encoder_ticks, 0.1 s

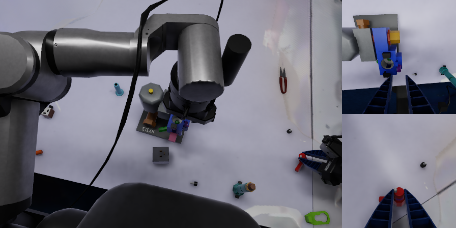R joints -34 -98 58 -86 35 -47 -2, 358 -396 47, 29 49 -82, 88 -47 3, 19. L joints -113 37 -78 -88 109 89 19, 344 -12 200, 0 0 -100, -8 -100 0, 25. Camera 127 -17 776, 36 8 -93, 22 -98 0
1667,933,2705,1070,2450,1515,2020,19,760,2474,1163,1051,3293,3062,2262,25

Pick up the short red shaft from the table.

1575,935,2727,1019,2628,1496,2148,0,760,2474,1163,1051,3293,3062,2262,26
